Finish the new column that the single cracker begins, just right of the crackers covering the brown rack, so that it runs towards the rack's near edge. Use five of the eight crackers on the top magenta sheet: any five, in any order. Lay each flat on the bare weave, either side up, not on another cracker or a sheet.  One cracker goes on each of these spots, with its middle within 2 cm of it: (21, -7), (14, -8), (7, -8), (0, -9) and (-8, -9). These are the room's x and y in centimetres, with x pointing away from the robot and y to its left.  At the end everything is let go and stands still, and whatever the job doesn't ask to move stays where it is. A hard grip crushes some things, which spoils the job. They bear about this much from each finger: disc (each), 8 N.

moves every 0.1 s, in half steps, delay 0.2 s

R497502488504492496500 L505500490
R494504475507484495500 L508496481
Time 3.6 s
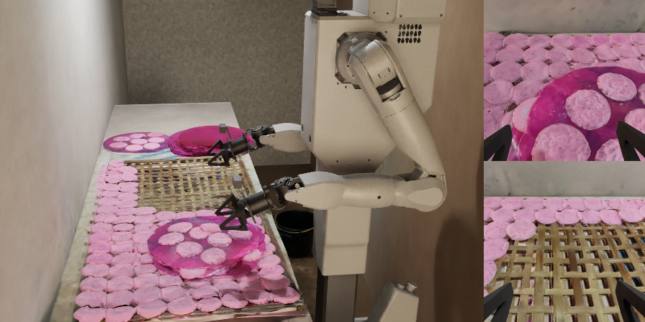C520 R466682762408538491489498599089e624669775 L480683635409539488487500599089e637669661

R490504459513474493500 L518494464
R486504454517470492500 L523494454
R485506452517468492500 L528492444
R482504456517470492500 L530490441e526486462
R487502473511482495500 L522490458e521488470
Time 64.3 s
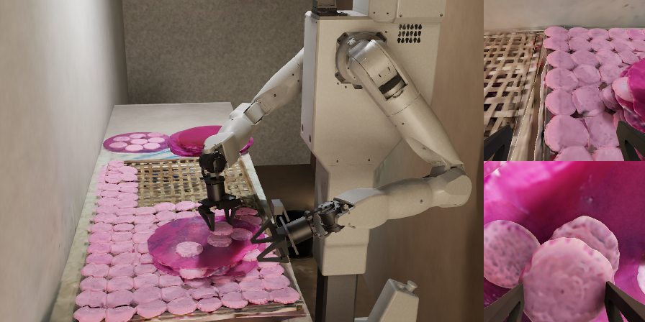C520 R483703664512599488422502437067e507649775 L505679583409539488486500599089e648662647

R508508559500492498500e492480558
R508502565500490500500
R511494569498488500500
R503500551500494500500
R505504555500494500500
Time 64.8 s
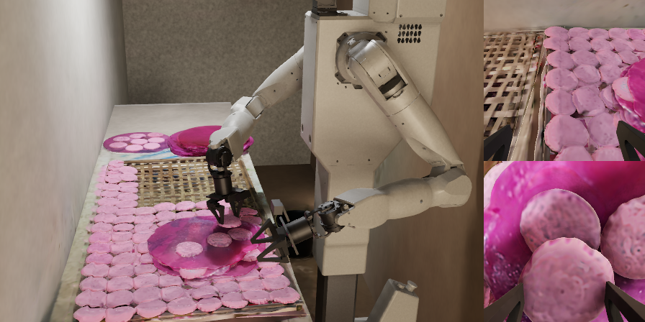C520 R488704678515598489428504430067e507647788 L505679583409539488486500599089e648662647

R512504561498488500500
R521502570498486500500e509476571
R511506555500494500500e503478553
R508508557502494498500
R506500559498490500500
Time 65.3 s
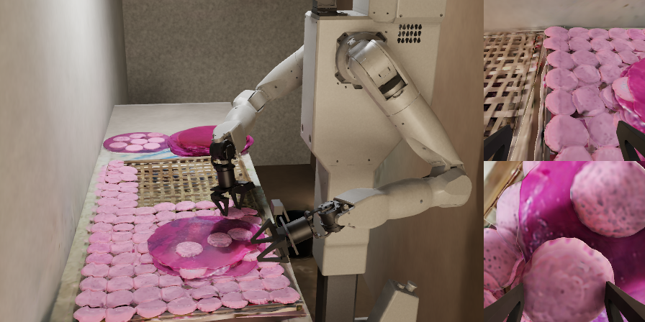C520 R490705693516598490434503425067e510643802 L505679583409539488486500599089e648662647

R515500568496486500500
R509504555500494500500
R506508557502494500500
R516508560498490500500
R521508570498486498500
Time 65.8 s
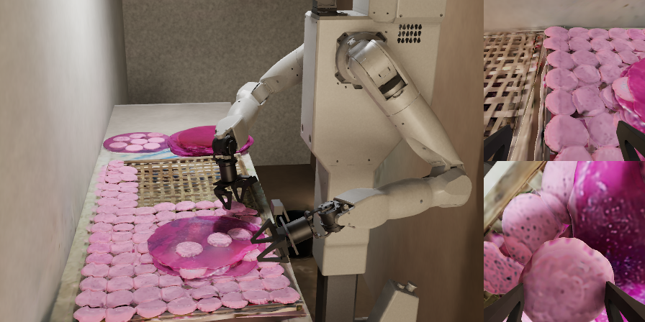C520 R491706708516598491441502420067e514638817 L505679583409539488486500599089e648662647

R512510558502494498500
R509510555502494500500
R514510558498490500500
R519512570498486498500
R512512560502494498500
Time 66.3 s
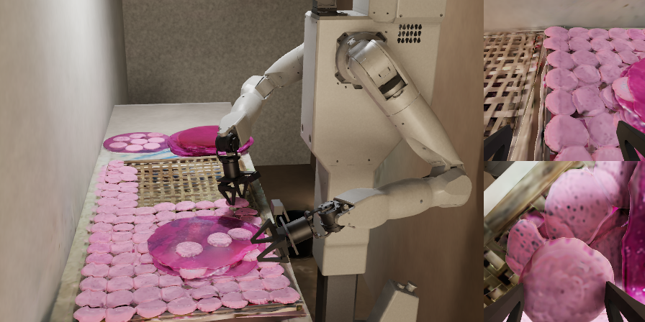C520 R495706720517598490449500414067e519634827 L505679583409539488486500599089e648662647

R510514557502496500500
R514516558498492500500
R518516562498492498500
R513516556
R508516543
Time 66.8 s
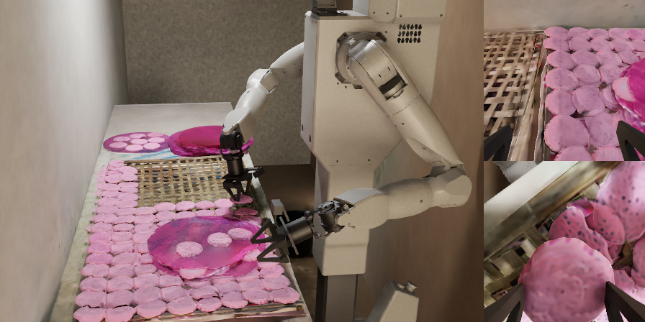C520 R498710734518598490455499410067e525629837 L505679583409539488486500599089e648662647

R507518533
R509518529e524500517
R511518529e525500515
R508512519
R505512511
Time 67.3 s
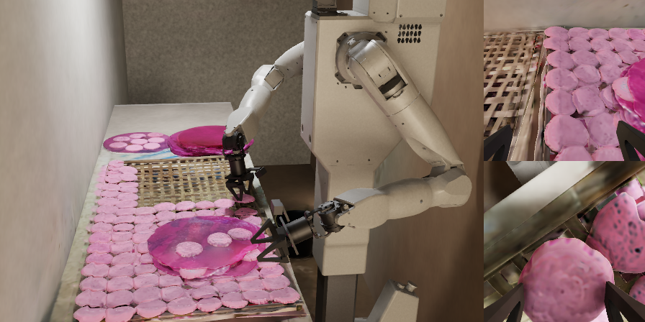C520 R500714743518598491456500410067e530627842 L505679583409539488486500599089e648662647

R499514506
R501516506
R501514506
R504516504
R502518502
